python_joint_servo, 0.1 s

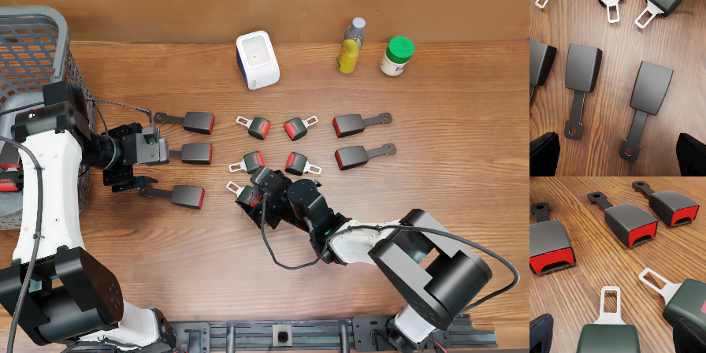R joints 40 105 32 44 -12 -8, 310 57 64, 54 72 -44, 80 -59 2, 72. L joints 15 99 87 -74 29 99, 335 254 181, 18 -45 -87, -98 -10 -15, 72. Camera 35 46 888, 35 -3 -94, -4 -100 1
right.servo_j([0.692, 1.828, 0.566, 0.769, -0.208, -0.131])
right.gripper.move(0.072)
left.servo_j([0.269, 1.719, 1.515, -1.299, 0.506, 1.734])
left.gripper.move(0.072)

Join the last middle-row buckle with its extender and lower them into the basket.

right.gripper.move(0.073)
left.servo_j([0.222, 1.760, 1.437, -1.238, 0.496, 1.874])
left.gripper.move(0.073)
